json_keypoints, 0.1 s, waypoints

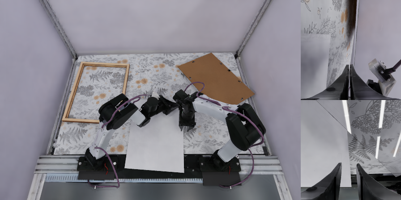R 179 -145 43, -2 0 -100, -10 -100 0, 25. L 318 -113 55, 56 -80 -23, 14 -19 97, 0. Camera -158 19 959, 49 2 -87, 1 -100 -2
{"right": {"points": [181.3, -145.1, 162.7, 181.6, -122.1, 42.7, 177.2, -167.1, 42.6]}, "left": {"points": [250.4, -17.1, 82.8, 319.0, -114.5, 64.7, 316.2, -110.8, 45.3]}}

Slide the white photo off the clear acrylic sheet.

{"right": {"points": [185.1, -143.0, 161.7, 186.1, -117.8, 41.7, 182.1, -167.4, 41.6]}, "left": {"points": [253.4, -15.2, 82.7, 317.7, -112.6, 53.4, 314.1, -107.3, 34.5]}}
